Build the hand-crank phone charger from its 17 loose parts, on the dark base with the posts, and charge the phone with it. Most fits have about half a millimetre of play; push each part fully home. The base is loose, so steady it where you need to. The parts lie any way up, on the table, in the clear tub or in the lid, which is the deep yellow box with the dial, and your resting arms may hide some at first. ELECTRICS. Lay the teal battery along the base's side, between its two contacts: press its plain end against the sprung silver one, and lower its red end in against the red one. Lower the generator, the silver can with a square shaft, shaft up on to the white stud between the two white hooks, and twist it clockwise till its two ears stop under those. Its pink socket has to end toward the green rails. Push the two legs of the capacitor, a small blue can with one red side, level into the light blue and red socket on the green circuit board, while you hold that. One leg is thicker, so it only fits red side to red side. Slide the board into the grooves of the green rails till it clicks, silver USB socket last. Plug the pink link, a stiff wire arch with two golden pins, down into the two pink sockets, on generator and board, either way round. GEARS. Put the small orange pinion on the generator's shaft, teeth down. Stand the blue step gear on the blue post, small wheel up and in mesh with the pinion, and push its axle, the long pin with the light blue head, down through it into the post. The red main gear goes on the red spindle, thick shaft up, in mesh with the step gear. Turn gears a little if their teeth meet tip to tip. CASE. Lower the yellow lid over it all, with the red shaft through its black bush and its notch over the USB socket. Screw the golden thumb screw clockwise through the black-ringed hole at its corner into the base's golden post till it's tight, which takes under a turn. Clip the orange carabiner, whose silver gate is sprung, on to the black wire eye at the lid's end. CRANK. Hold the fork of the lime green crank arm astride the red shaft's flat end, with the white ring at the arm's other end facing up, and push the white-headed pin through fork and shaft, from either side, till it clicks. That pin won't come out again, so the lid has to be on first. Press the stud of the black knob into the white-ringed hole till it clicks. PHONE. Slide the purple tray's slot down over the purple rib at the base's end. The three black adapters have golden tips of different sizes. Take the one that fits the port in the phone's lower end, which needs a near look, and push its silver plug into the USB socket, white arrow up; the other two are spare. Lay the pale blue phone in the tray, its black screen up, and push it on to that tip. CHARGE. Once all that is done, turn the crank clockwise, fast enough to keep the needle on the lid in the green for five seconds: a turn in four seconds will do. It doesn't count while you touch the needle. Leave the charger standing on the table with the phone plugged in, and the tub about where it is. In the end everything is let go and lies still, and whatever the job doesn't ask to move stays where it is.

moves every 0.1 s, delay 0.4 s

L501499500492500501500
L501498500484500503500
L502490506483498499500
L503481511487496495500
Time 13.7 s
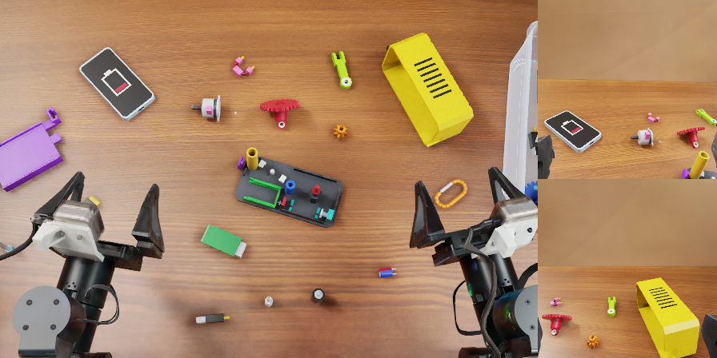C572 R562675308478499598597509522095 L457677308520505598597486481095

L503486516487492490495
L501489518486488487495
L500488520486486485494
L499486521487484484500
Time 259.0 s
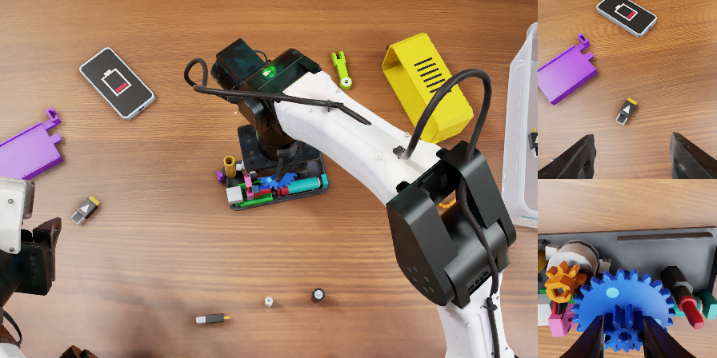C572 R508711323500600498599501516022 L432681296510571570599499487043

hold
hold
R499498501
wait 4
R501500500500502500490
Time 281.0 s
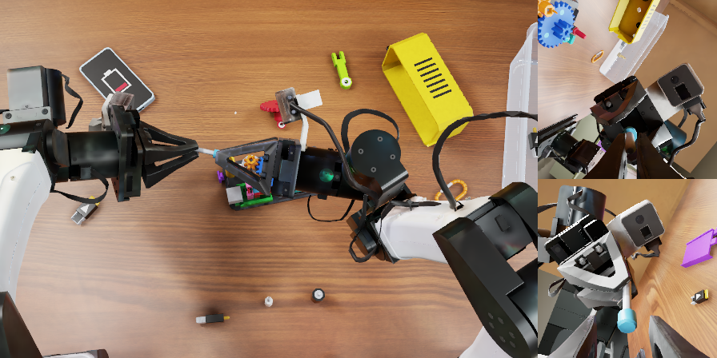C572 R487677315401495515502590543031 L482676317592533519517419556005

R500501502
hold
hold
hold
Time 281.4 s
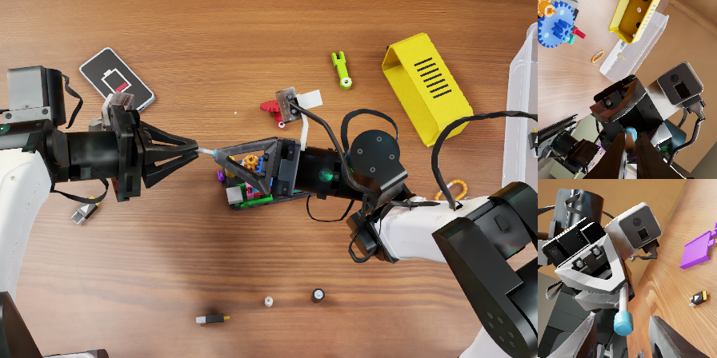C572 R487677316401495516503591542031 L482676317592533519517419556005

hold
R500500499499500500470
R500500499500500500470
R500501500499500500491
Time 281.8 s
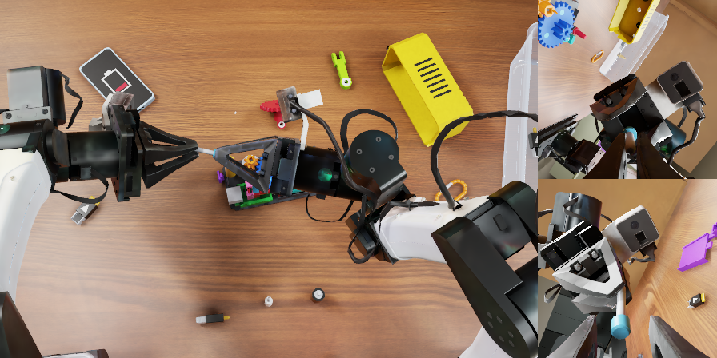C572 R487678316402495518503591542031 L482676317592533519517419556005

R500500500499500500492
R500501500499500500492
hold
hold
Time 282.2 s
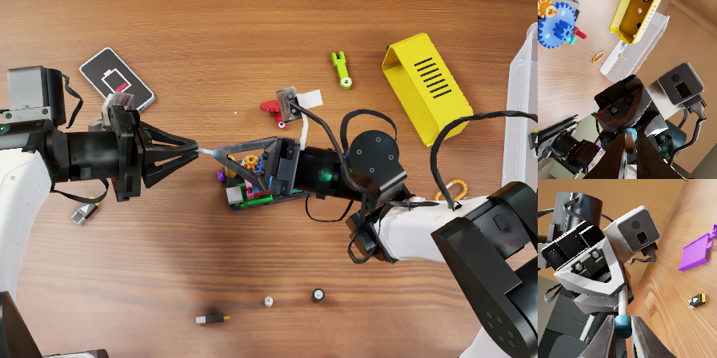C572 R487677316402495517503591542010 L482677317592533519517419556005

hold
hold
L500500500501500500514
L500500500501500500511
L500500500501500500507
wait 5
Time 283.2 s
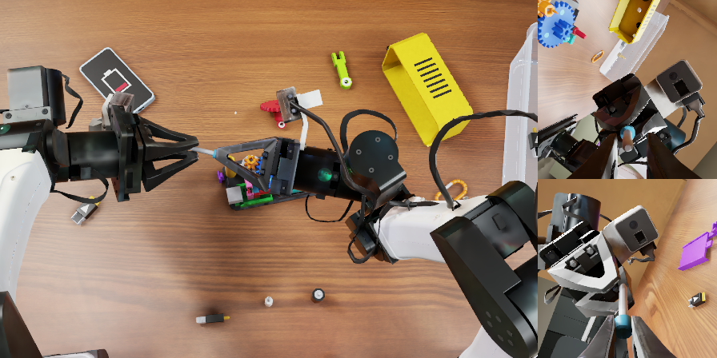C572 R487678316402495518503591541010 L482677317592533519517419556016

L493499499
L488497498500499500500
L486495500
L486495503504499501500
L488495503504500501500
L489496501503500500500
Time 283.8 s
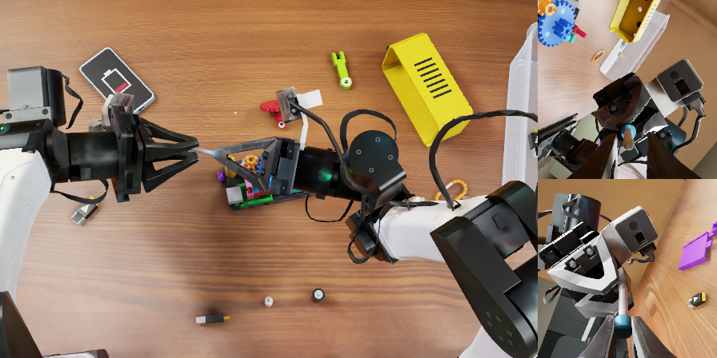C572 R487678316402495518503591541010 L481676316592533519517420557016

L489496502503500500500
L489496501504500501500
L489496501504500501500
L491497502504500501500
